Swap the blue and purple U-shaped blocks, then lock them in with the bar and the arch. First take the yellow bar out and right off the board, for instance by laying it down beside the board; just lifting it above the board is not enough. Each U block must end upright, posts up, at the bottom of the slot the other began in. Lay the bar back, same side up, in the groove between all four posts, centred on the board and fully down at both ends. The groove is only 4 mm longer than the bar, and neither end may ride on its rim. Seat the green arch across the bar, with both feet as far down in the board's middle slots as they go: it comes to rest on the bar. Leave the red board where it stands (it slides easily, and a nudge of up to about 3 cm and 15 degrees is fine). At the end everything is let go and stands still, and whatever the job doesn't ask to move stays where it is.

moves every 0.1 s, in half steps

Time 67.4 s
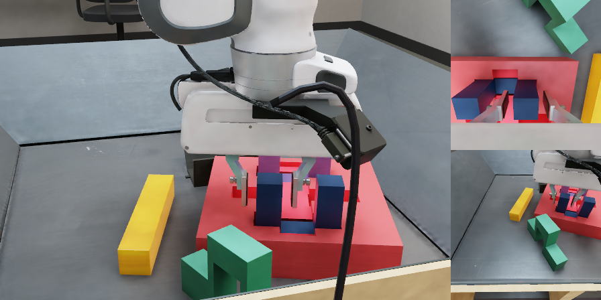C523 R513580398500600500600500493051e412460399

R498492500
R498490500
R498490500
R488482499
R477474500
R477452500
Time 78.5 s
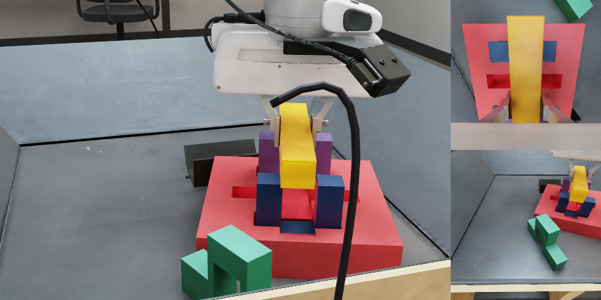C523 R522567413500600499600500492037e413461404

R505498512
R503498511
R504498509
R502500507
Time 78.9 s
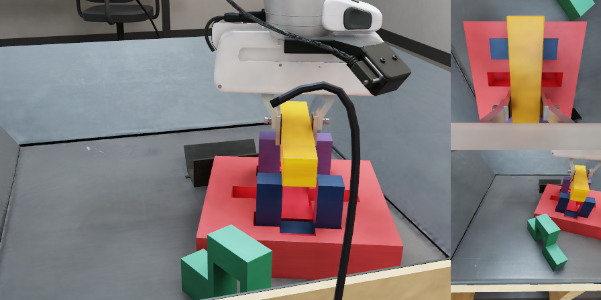C523 R522567414500600499600500493037e413461405

R501500504
hold
hold
hold
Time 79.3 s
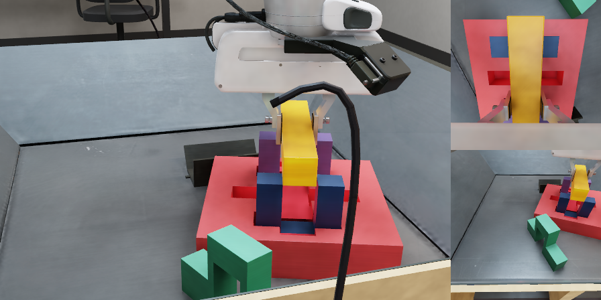C523 R522567415500600500600499492037e413461405

hold
hold
R500504498
R502508499
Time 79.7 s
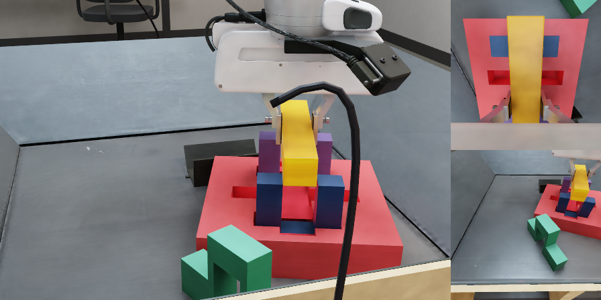C523 R522567415500600500600500493037e413461405

R502510499
R504510499
R504508499
R504506499
